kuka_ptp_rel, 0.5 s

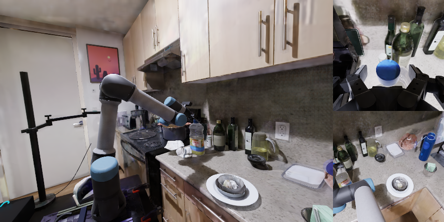R joints -176 -78 110 -177 -90 0, 666 188 272, 82 7 -57, 9 -100 0, 74. Camera 22 -658 468, 42 90 -10, 90 -43 -6

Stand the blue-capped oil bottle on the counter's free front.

PTP_REL {A1 -0.01, A2 -0.14, A3 0.16, A4 -0.01, A5 0.01, A6 -0.01}
GRIP(74.1)
